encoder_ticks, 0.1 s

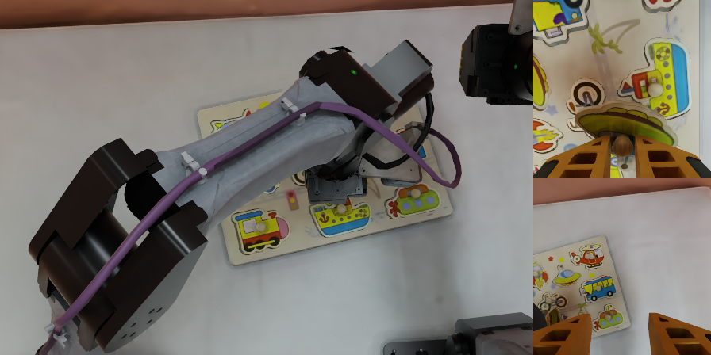R joints 3 70 81 -71 5 7, 276 -229 262, 50 -6 -87, -10 -99 1, 33. L joints -53 114 88 -62 0 38, 233 -78 66, 2 -4 -100, -100 2 -3, 11. Camera -5 15 810, 31 -2 -95, -6 -100 0
2085,2841,2967,1237,2104,2131,33,1448,3348,3054,1348,2053,2484,11

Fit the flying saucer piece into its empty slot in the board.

2085,2841,2967,1237,2104,2131,33,1468,3410,3113,1323,2053,2676,6
